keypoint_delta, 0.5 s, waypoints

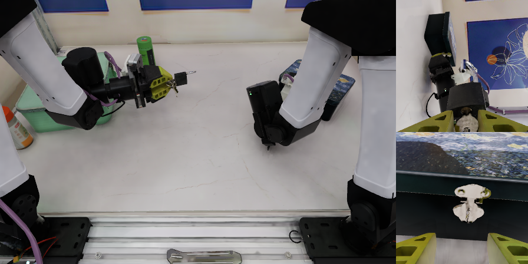R 267 443 501, 64 26 72, 76 -6 -65, 36. L -81 341 481, 95 4 31, 6 -100 -6, 16. Camera 477, -2 74 67, 100 3 0

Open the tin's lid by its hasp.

R503492506503488503507493494 L500500500499516501501484499
